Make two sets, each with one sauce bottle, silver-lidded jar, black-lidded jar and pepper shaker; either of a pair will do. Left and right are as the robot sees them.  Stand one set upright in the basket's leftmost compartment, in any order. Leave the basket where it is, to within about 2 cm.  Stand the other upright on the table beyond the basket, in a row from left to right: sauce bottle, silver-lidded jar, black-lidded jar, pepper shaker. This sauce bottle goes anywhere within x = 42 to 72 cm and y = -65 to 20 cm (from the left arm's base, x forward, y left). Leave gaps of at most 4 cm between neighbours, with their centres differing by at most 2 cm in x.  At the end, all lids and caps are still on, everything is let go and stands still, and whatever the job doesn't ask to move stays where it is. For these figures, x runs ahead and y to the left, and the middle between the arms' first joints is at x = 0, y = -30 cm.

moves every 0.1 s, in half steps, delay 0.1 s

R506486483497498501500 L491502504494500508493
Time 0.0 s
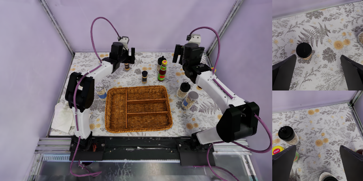C560 R568649395521536591598495479085 L483675419534545583594487468086

R515470467495496502500 L482502509488502514493
R520464452492494503500 L472504515482504522482
R526450441495494504500 L464508518479504528487
R531444430497492505500 L457520514477504528491
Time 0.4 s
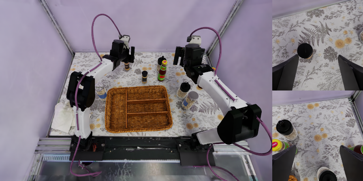C560 R569651391520541589598494481085 L483674421532550580594491468072

R530450423495490506500 L456532507475504528500
R532460415490490506500 L466534496478502520500
R532472411487490504500 L477526493486502515500
R532482411485488503500 L484514492491502509500
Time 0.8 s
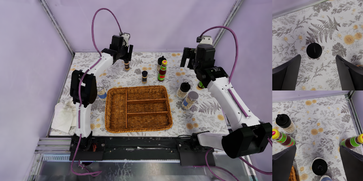C560 R575644380516544588599497483085 L479677423528560575594498467067

R530484410484488505500 L489502499497500505500
R528488413484490505500 L491498504
R525490416485490503500 L493494505
R512490441489490503500 L492494507
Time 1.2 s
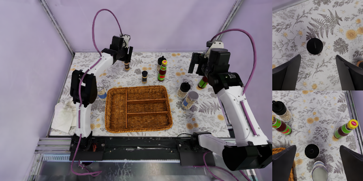C560 R581642368513551585599498486085 L478678421527563573594499466067

R509488446492492503500 L493496505
R508486453494492504500 L494500504
R513482453495494502500 L495504502
R513478457
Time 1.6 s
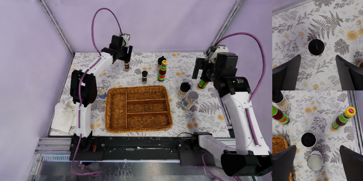C560 R584644360511557581599499488085 L477677422526563573594500466067

R507474463502496501500
R506472471502496501500
R506474476
R506474479
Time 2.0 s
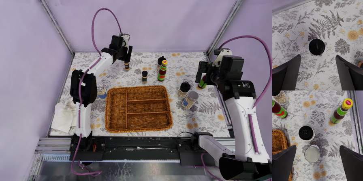C560 R586644354510560580599499488085 L477678422526563573594500467067

R506474480504496502500
R506472480
R504472484
R498470490506496501500
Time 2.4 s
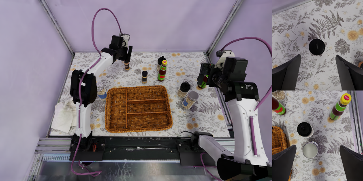C560 R587644351510561578599499488085 L477678422526563573594500467067

R496470495507496499500
R498470499507498499500
R498470499507498499500
R498470499507498499500
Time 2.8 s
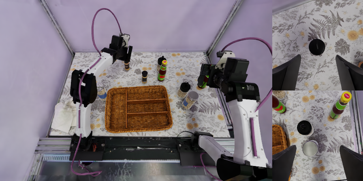C560 R587644350509562578599500489085 L477678422526563573594500467067

R499474502507498499500
R500486500
R500496500
hold
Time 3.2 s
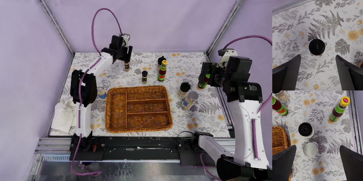C560 R587641351508560580600500490085 L477678422526563573594500467067

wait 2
L502520510
L506540519
L509562531
L510578537
L510574539
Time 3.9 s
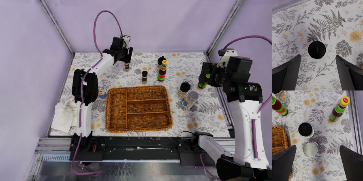C560 R587641351508560580600500490085 L477684424526564573594500467067

L510556541
L510528541508500497500
L513508540511500497500
L510488532511500497494
